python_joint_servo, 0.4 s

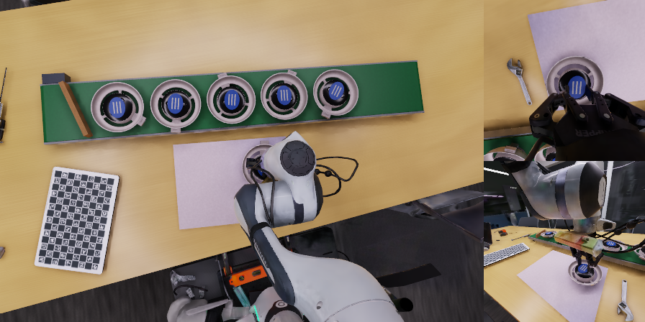R joints -23 5 25 -141 -3 145 12, 482 16 51, -1 0 -100, 14 99 0, 45. Camera 459 171 893, 5 -10 -99, -8 -99 9
arm.servo_j([-0.404, 0.080, 0.430, -2.452, -0.060, 2.533, 0.204])
arm.gripper.move(0.045)

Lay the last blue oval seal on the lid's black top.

arm.servo_j([-0.402, 0.083, 0.430, -2.443, -0.062, 2.525, 0.205])
arm.gripper.move(0.005)
